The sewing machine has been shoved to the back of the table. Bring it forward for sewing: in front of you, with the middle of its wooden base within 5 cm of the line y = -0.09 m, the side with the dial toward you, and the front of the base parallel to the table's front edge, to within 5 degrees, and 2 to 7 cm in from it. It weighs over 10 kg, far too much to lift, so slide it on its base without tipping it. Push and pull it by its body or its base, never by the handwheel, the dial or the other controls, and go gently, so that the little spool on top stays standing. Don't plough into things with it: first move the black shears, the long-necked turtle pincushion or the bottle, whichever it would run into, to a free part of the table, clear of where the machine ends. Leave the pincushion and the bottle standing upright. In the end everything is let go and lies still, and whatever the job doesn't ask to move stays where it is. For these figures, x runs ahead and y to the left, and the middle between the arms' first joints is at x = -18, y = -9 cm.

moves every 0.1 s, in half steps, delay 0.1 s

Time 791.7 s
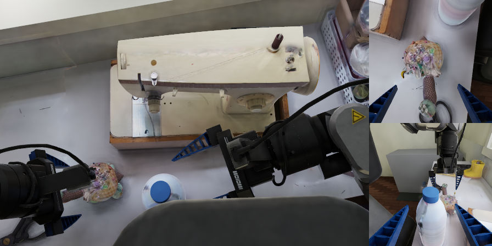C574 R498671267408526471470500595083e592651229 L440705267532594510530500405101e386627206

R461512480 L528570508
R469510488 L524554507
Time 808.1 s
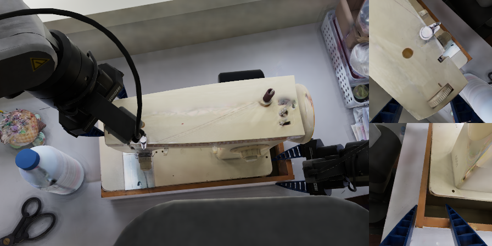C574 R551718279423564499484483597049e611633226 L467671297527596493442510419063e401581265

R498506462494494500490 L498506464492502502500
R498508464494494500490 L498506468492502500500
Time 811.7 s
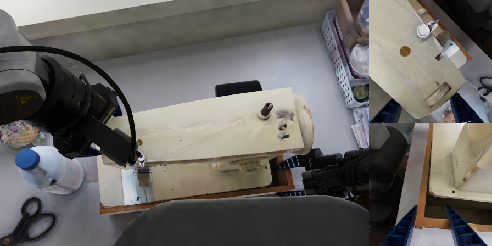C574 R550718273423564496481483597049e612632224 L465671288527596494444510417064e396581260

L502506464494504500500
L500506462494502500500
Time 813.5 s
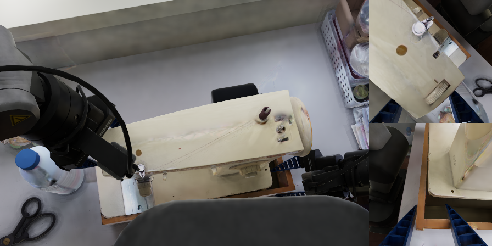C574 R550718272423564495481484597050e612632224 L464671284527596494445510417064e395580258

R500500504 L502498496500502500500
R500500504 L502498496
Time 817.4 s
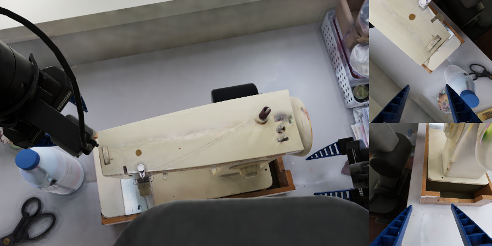C574 R566704274423564496481483597069e618621223 L452657290527596495445511417061e390574249

done
